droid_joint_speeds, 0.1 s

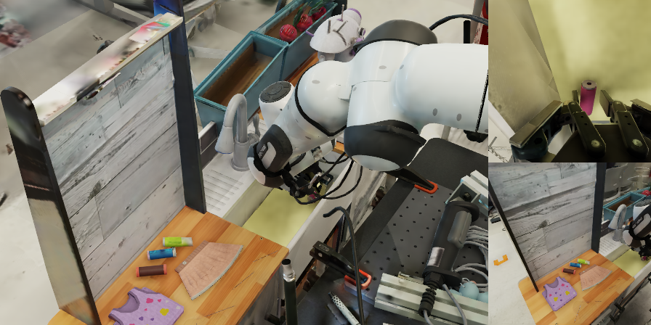R joints 18 93 -36 -74 42 144 69, 563 -200 -92, -18 -27 -95, 98 -8 -17, 37. Camera -5 795 1050, 45 -58 -68, -79 -62 0

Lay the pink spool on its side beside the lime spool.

[-0.01, 0.00, 0.01, 0.01, -0.03, 0.01, 0.02, 0.58]
